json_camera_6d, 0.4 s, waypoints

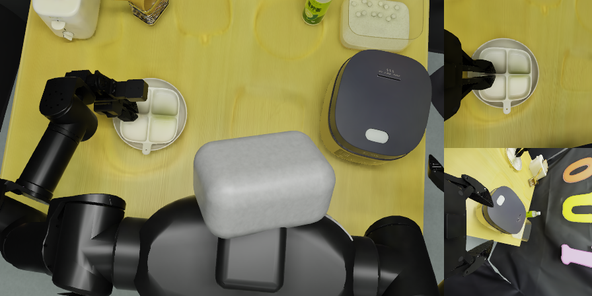R 502 -2 999, -24 -66 71, 95 -30 4, 92. L -246 -96 1272, 30 22 93, -7 98 -21, 3. Camera 1268, 0 -16 -99
{"right": {"position": [0.502, -0.002, 0.999], "rotation": [-0.184, -0.689, -0.701, 0.953, -0.299, 0.043], "gripper": 0.092}, "left": {"position": [-0.246, -0.096, 1.272], "rotation": [0.952, 0.000, -0.306, -0.066, 0.976, -0.206], "gripper": 0.003}}

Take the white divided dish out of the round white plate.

{"right": {"position": [0.502, -0.002, 0.999], "rotation": [-0.184, -0.689, -0.701, 0.953, -0.299, 0.043], "gripper": 0.092}, "left": {"position": [-0.242, -0.094, 1.237], "rotation": [0.952, -0.014, -0.305, -0.052, 0.976, -0.209], "gripper": 0.000}}
